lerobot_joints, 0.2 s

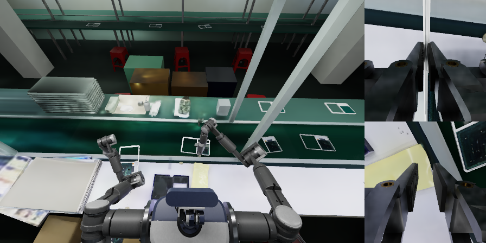R joints -24 88 40 -71 51 115 -8, 492 -109 169, -1 0 -100, 86 -51 0, 19. L joints -122 -94 71 -103 15 125 18, 468 563 88, 11 1 -99, 12 -99 1, 5. Camera -67 32 1263, 63 1 -77, 2 -100 1
{"right_j1.pos": -24.1, "right_j2.pos": 88.3, "right_j3.pos": 39.8, "right_j4.pos": -71.1, "right_j5.pos": 51.2, "right_j6.pos": 114.6, "right_j7.pos": -7.6, "right_grip.pos": 25, "left_j1.pos": -121.9, "left_j2.pos": -93.7, "left_j3.pos": 70.7, "left_j4.pos": -102.8, "left_j5.pos": 14.7, "left_j6.pos": 125.2, "left_j7.pos": 17.6, "left_grip.pos": 7}

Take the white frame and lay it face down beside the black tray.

{"right_j1.pos": -24.1, "right_j2.pos": 88.3, "right_j3.pos": 39.8, "right_j4.pos": -71.1, "right_j5.pos": 51.2, "right_j6.pos": 114.6, "right_j7.pos": -7.6, "right_grip.pos": 29, "left_j1.pos": -121.6, "left_j2.pos": -92.7, "left_j3.pos": 65.1, "left_j4.pos": -103.0, "left_j5.pos": 17.1, "left_j6.pos": 125.6, "left_j7.pos": 26.5, "left_grip.pos": 0}
